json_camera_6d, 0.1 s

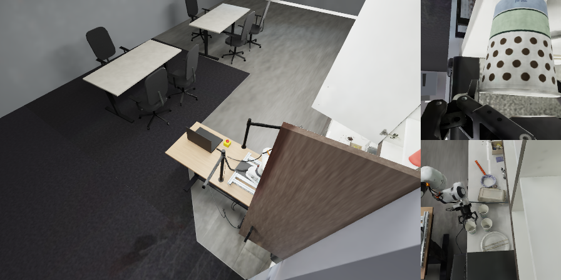R 906 525 1850, -29 95 -12, 94 26 -20, 89. Camera 1880, 0 -62 -78
{"arm": {"position": [0.906, 0.525, 1.850], "rotation": [0.161, 0.173, 0.972, 0.945, 0.258, -0.202], "gripper": 0.089}}

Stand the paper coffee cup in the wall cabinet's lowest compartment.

{"arm": {"position": [0.913, 0.534, 1.860], "rotation": [0.160, 0.171, 0.972, 0.945, 0.259, -0.201], "gripper": 0.088}}
